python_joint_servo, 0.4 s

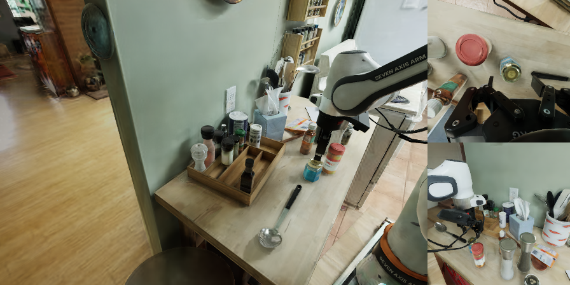R joints 12 -29 -39 -159 -23 134 -33, 331 -148 116, -1 0 -100, -43 90 0, 78. Camera 40 527 592, 67 -48 -56, -58 -81 0
arm.servo_j([0.208, -0.512, -0.678, -2.777, -0.406, 2.341, -0.582])
arm.gripper.move(0.078)

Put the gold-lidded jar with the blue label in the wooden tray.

arm.servo_j([0.230, -0.429, -0.724, -2.821, -0.411, 2.469, -0.584])
arm.gripper.move(0.079)
